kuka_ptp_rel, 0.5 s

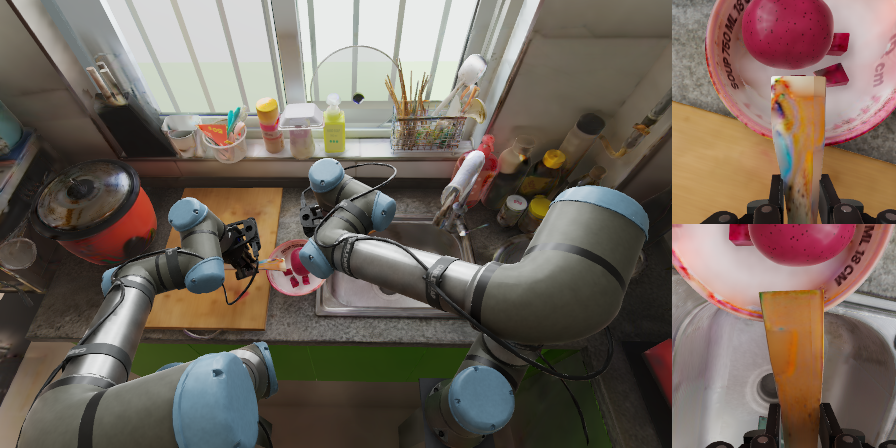R joints -36 -95 -114 -66 82 -49, 411 -41 288, 7 -12 -99, 98 22 4, 28. L joints -71 -71 -142 -56 75 92, 345 216 261, 10 -26 -96, -96 -28 -2, 25. Camera -132 -39 1187, 56 2 -83, 2 -100 -2

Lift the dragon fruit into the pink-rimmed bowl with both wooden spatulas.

R: PTP_REL {A1 -1.03, A2 2.48, A3 2.22, A4 -4.51, A5 -0.08, A6 -1.02}
R: GRIP(0.0)
L: PTP_REL {A1 2.30, A2 3.71, A3 3.22, A4 -7.42, A5 -0.05, A6 2.37}
L: GRIP(0.5)
